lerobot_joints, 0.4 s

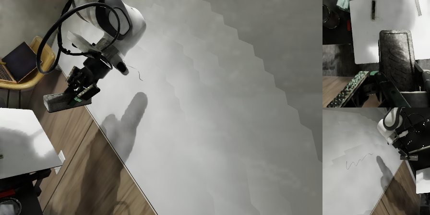R joints 2 -7 -2 -138 -3 114 1, 393 -7 238, -30 -4 -95, -3 100 -3, 44. Camera 138 -462 499, 83 49 -25, 54 -65 54
{"j1.pos": 2.2, "j2.pos": -6.9, "j3.pos": -2.1, "j4.pos": -137.7, "j5.pos": -3.2, "j6.pos": 114.2, "j7.pos": 0.6, "grip.pos": 50}

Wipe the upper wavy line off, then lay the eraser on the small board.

{"j1.pos": 3.8, "j2.pos": 13.3, "j3.pos": -0.1, "j4.pos": -134.7, "j5.pos": 0.3, "j6.pos": 107.4, "j7.pos": 1.3, "grip.pos": 5}
